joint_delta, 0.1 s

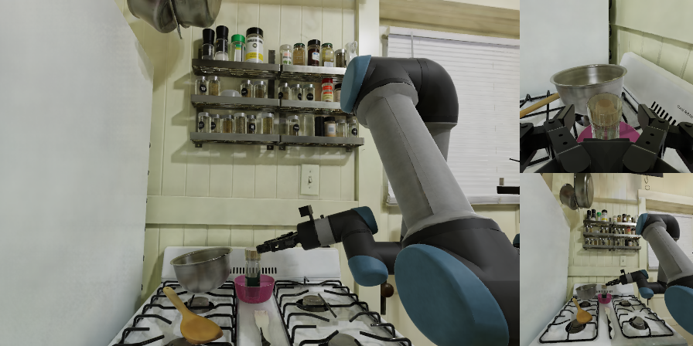R joints -200 -57 134 -213 -25 -41, 558 176 145, 59 75 -30, 78 -63 -2, 73. Camera -163 500 294, 92 -39 8, -39 -92 2

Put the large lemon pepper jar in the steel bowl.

R487465515539509478501
